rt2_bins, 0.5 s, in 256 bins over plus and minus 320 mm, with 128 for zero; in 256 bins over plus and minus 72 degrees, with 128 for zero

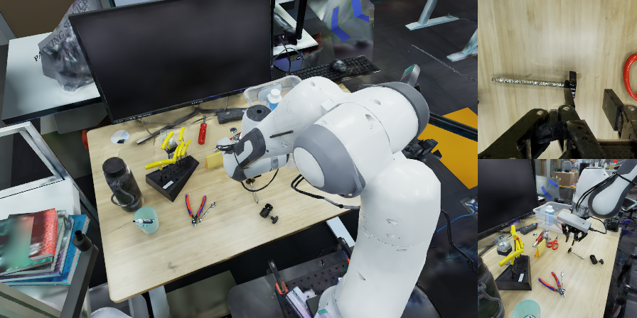R 509 105 81, 13 0 -99, 99 3 13, 34. Camera -101 342 1004, 58 -19 -79, -31 -95 0

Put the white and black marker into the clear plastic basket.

0 125 148 152 128 132 198 158
